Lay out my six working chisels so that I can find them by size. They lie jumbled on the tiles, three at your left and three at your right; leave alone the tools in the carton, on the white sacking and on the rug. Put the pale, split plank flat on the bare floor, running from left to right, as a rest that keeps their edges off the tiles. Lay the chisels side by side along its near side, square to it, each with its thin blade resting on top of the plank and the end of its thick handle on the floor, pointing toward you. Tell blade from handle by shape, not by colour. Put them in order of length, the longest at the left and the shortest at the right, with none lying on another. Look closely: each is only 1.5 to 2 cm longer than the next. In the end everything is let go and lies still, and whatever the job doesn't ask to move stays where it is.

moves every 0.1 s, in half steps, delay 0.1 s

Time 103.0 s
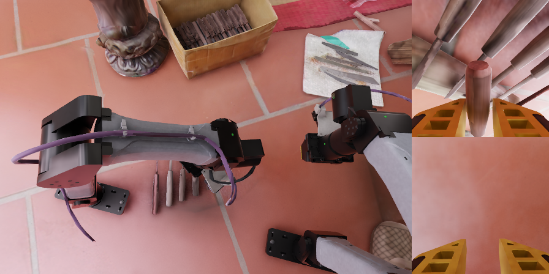C570 R577649295504599509600496496023 L498661294475593528420496441018

R545488512495486505500 L620492480518612497490
R524488508497488507500 L596488492515582493490
R503490504497490507500 L570482505513550492490
R494490503497492507500 L552482509510530490490
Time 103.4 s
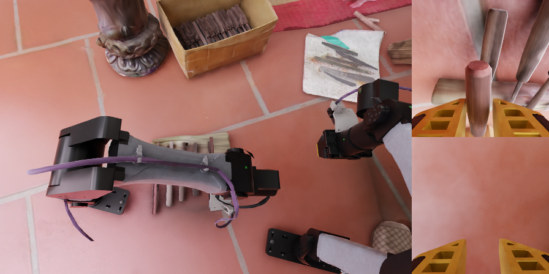C570 R587649296504600507600496499023 L511663289490591540401494489018

R492490503499496506500 L542482506510518490490
R492490501499498506500 L538482505508512490490
R492488501499498506500 L535482504508510490490
R492488501499498506500 L533482504508508488490
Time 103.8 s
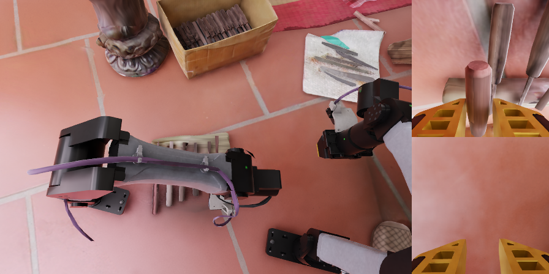C570 R587649296503600506600496502023 L513662289493591541400494496018

R492492501 L527486503506506491490
R494496501 L516490501505504493490
L510494500
L506496499
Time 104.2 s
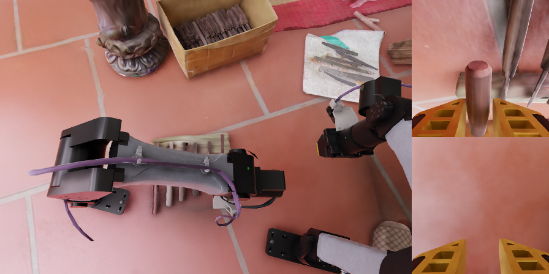C570 R586648296501600506600499503023 L517661290498590544400498499018

hold
hold
hold
R502500502502500500540 L502504500
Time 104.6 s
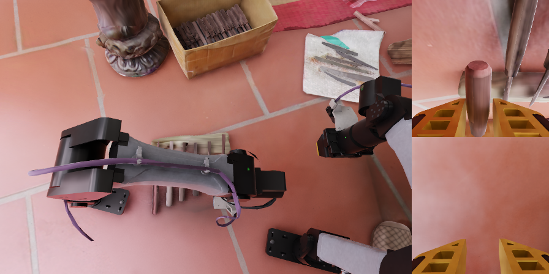C570 R585648296501600505600499503023 L517661290498589545400499499018

R502500500502500500540 L506508501
R500500500500500500540 L512524500
R500500500500500500531 L516538501502500500490
R500500500500500500520 L514550499
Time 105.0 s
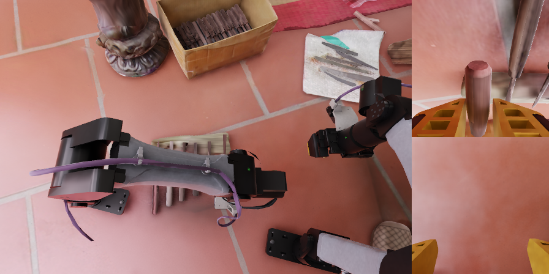C570 R586648296501600505600499503080 L518662290499589545400500499018

R500500500500500500506 L508554501
L502546500
L494544501
L486544501501498506490
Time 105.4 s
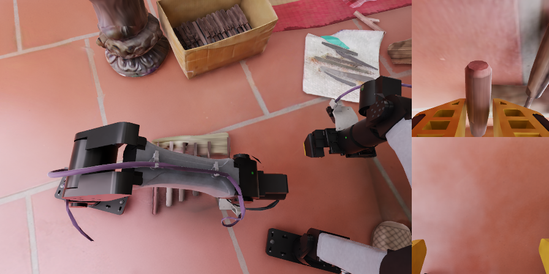C570 R586648296501600505600499503092 L522667290501589545400502499018

L482544501501498508490
L482538499499498508490
L480532500499498508490
L480528500499498506490
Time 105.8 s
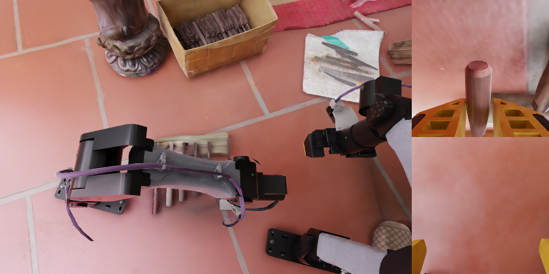C570 R586648296501600505600499503092 L522670290501589546400502500018

L480526500499498506490
L478524500499498508490
L478522500499498508490
L478522500499498508490
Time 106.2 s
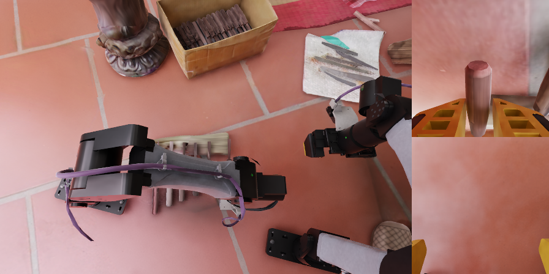C570 R586648296501600505600499503092 L522670290502589546400502500018

L480520500499498508490
L488514500
L494506499
hold
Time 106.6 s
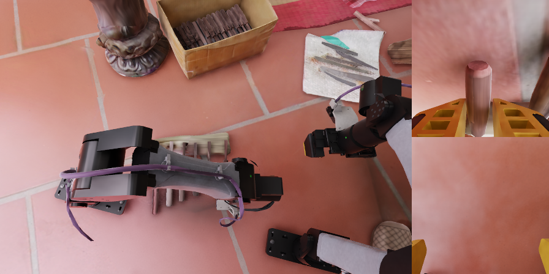C570 R586648296501600505600499503092 L520673290499589546400499499018

hold
hold
hold
L500498500500500500514
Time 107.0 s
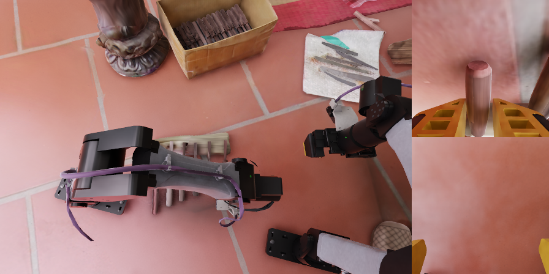C570 R586648296501600505600499503092 L520673290498589546400499499018

L500498500500500500507
L500498500500502500505
hold
hold
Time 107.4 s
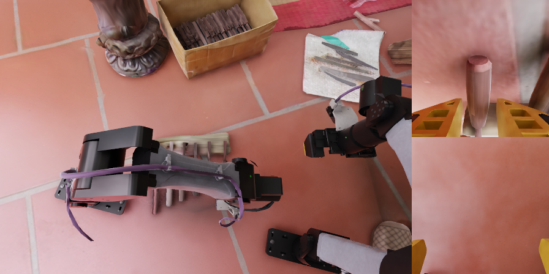C570 R586648296501600505600499503092 L520673290498589546400499499025

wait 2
L500488500
L500480500
L500446500
L500412500
L502398500
L506392501
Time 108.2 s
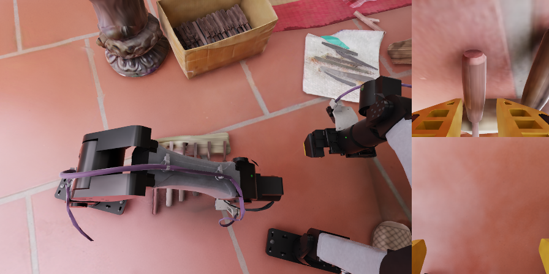C570 R586648296501600505600499503092 L519670290497589546400497499024

L500418500
L494448499
L492466499
L496468501
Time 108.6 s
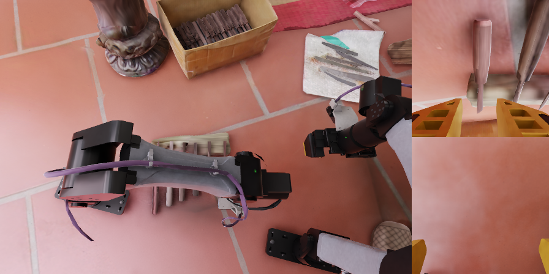C570 R586648296501600505600499503092 L520662290498589546400498499024

L500468500
L502468500
L504470499
L504476499
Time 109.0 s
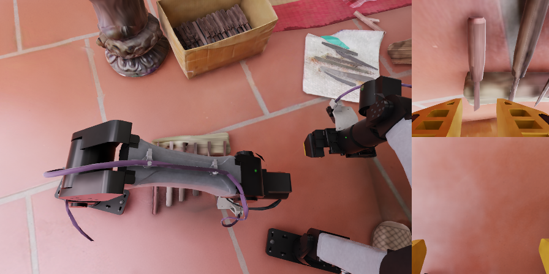C570 R586648296501600505600499503092 L519661290497589546400497499024

L502486500
hold
hold
L502504500
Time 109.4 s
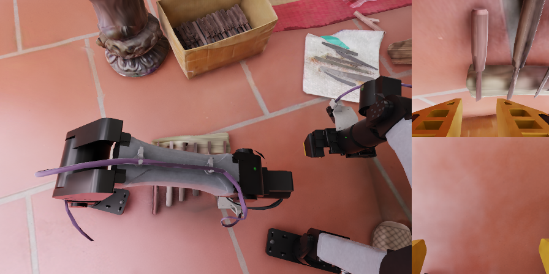C570 R586648296501600505600499503092 L520658290499589546400499499024

L502504500
L502504500
L502504500
L502504500
L502504500
L502504500
L502504500
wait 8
L494502503498496500540
L485500507496492499540
L447496520489478498540
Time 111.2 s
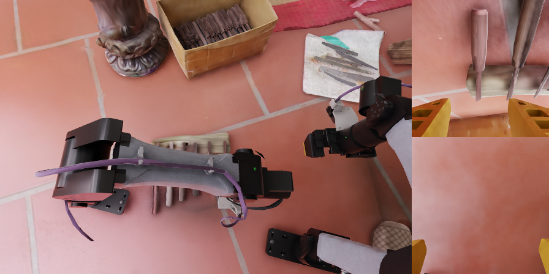C570 R586648296501600505600499503092 L520658290499589546400499499054

L408492531482466499529
L370486544475450497518
L355476549470442491500
L346476545467438488500
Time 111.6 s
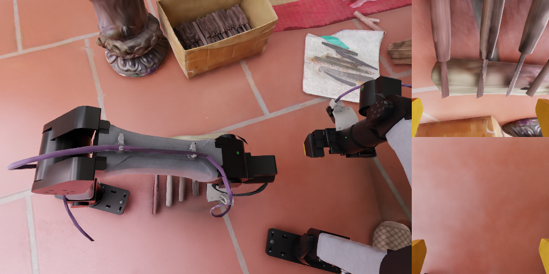C570 R586648296501600505600499503092 L507657296492591540401498485092

L342482535463440488500
L341488531463440488500
L342490525461442489500
L343492521463444487500
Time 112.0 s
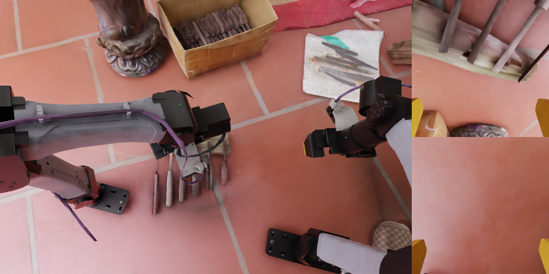C570 R586648296501600505600499503092 L483652307490596526412503453092

L346492516463448485500
L350492514464452480500
L354494511463454478500
L369496504465462476500
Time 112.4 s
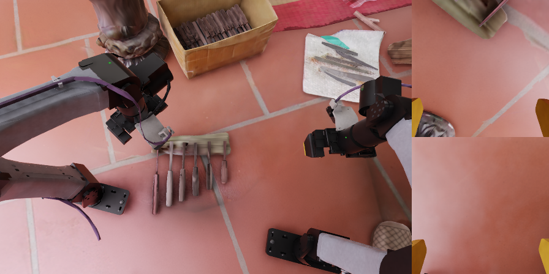C570 R586648296501600505600499503092 L457649317493599512434504425092

L384498499469468475500
L428500487475482476500
L466498480480494479500
L500498478485504483500
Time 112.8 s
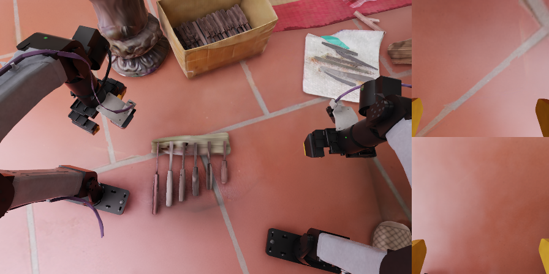C570 R586648296501600505600499503092 L436649321499600501454501411092

L508498478487504486500
L509498482490500488500
L509498482490498490500
L507498482490498492500
